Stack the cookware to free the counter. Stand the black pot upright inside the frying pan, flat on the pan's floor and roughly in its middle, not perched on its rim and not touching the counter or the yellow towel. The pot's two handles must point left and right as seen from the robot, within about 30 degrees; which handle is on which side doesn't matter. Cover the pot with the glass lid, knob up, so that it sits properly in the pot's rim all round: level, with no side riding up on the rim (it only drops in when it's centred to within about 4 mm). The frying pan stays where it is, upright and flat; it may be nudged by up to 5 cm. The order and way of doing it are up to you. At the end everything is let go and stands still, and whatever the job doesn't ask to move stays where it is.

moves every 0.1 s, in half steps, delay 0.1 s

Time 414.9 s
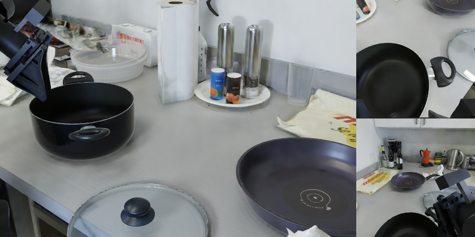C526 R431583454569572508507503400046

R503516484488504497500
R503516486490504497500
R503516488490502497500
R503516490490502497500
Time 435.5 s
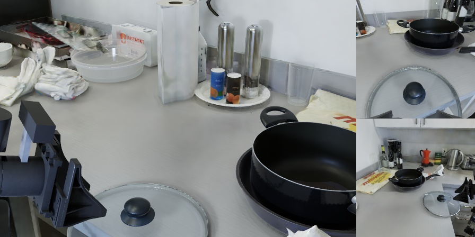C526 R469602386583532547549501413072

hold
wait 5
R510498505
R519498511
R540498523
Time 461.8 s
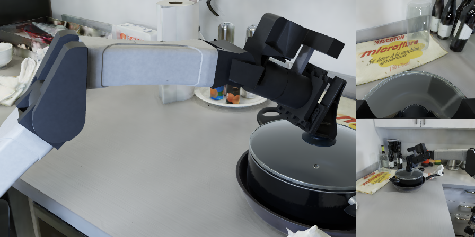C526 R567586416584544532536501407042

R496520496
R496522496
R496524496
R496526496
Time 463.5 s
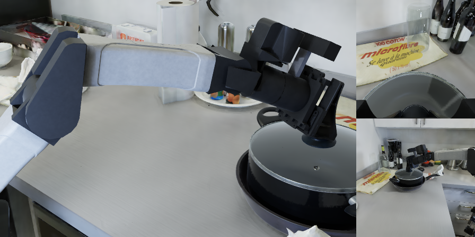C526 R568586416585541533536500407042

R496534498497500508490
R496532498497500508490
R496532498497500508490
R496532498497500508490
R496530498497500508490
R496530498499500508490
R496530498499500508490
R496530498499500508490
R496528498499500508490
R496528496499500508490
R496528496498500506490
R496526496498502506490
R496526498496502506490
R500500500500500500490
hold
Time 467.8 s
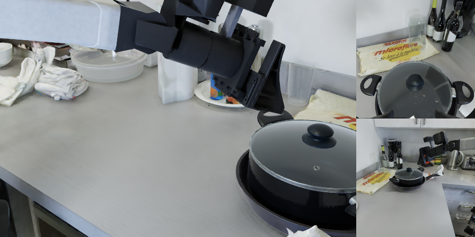C526 R538567404585540533536501407067

R488504495
R488504495
R490504495
R490500495
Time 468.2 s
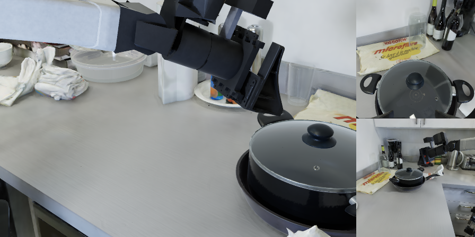C526 R538568404585541533536501407067

R494494496
R496492498
R500494500
hold
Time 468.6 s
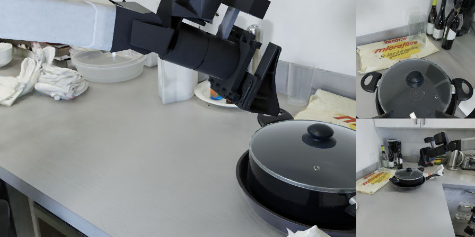C526 R537567403585541533536501407067

hold
hold
hold
hold
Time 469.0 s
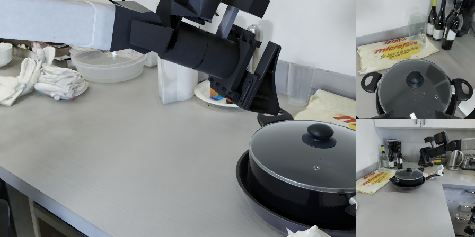C526 R536567403585541533536501407067

hold
hold
hold
hold
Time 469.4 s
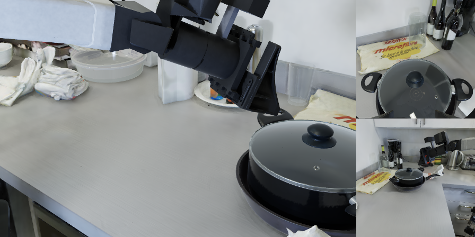C526 R536567403585541533536501407067

hold
hold
hold
hold
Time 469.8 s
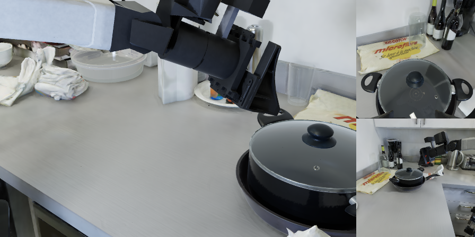C526 R536567403585541533536501407067

done
